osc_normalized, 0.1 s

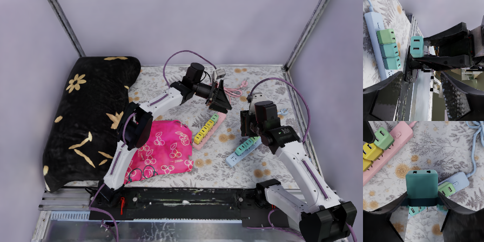R 257 -245 167, 71 11 -70, 15 -99 0, 41. L 324 -164 205, -29 -94 -19, -32 -9 94, 61. Camera -181 3 952, 51 2 -86, 1 -100 -2

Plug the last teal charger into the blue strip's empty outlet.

[0.002, -0.004, 0.000, 0.000, 0.000, 0.000, 1.00, 0.002, 0.001, -0.003, 0.000, 0.000, 0.000, -0.43]
